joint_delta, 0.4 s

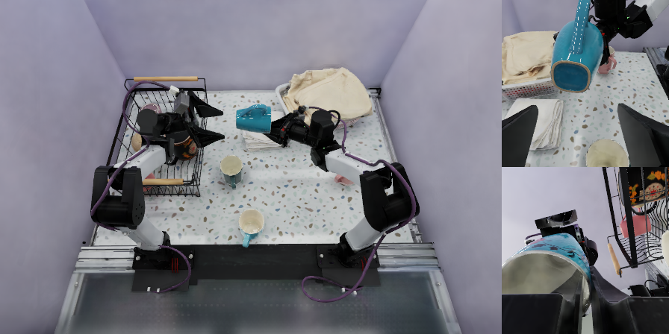R joints 20 91 50 34 -41 98, 355 -24 249, 48 87 -9, -24 3 -97, 8. L joints -5 93 53 66 77 -27, 344 104 289, 12 -99 10, -99 -11 1, 85. Camera -183 2 957, 49 1 -87, -1 -100 -1

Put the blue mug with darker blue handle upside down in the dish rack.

R500500500500500500492 L448553582429507625501
